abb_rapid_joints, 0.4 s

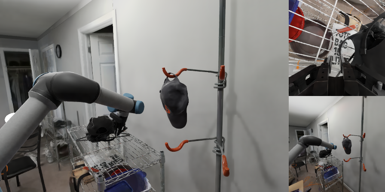R joints -158 -43 65 -112 -66 182, 631 502 73, -16 37 -91, -30 86 41, 18. Camera 133 -517 497, 59 79 -15, 80 -60 -4
MoveAbsJ [-158.4,-42.7,65.2,-111.6,-66.2,181.7], vmax, fine, tool0;
g_MoveTo 18.3;

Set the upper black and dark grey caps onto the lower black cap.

MoveAbsJ [-157.6,-41.5,64.5,-111.5,-65.5,182.6], vmax, fine, tool0;
g_MoveTo 18.0;
